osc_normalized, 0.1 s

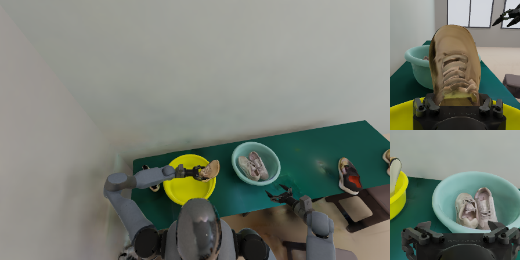R 300 -456 286, 75 31 -59, 38 -93 -1, 103. L 447 -71 171, 11 -95 -29, -99 -12 1, 75. Camera -41 -4 1304, 62 2 -78, 1 -100 -3

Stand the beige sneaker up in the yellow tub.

[0.000, 0.000, 0.000, 0.000, 0.000, 0.000, -1.00, 0.000, -0.001, -0.040, 0.000, 0.000, 0.000, 0.33]
